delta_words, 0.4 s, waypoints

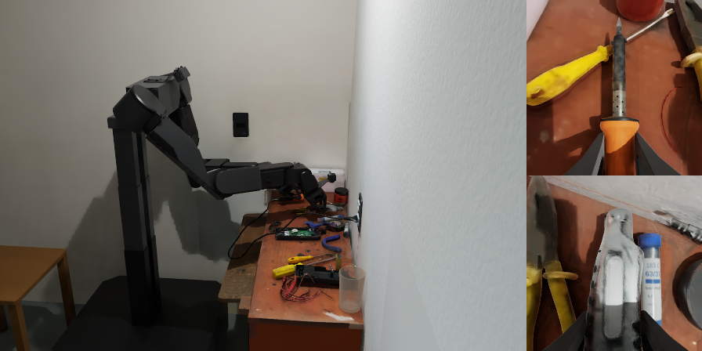R 223 759 1717, 47 87 13, 26 0 -97, 36. L 143 772 1867, 73 68 9, 13 -1 -99, 22. Camera 802, 0 34 94, 100 0 0

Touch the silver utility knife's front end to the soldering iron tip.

R left 3 up 37 near 16 tipaway 1 ccw 13 tipright 3 close 36 L left 11 up 33 near 20 cw 8 tipright 2 close 22
